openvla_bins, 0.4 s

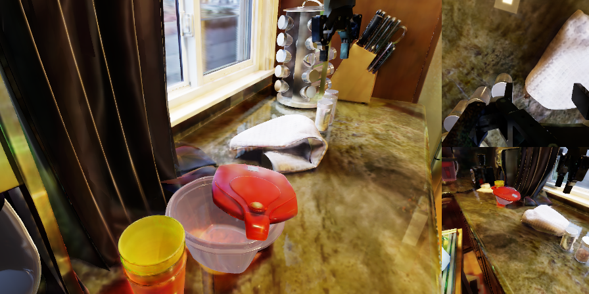R 287 -227 699, 6 93 36, -89 21 -40, 68. Camera 371, -1 -88 -47

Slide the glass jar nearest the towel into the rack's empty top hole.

141 146 168 114 153 134 200
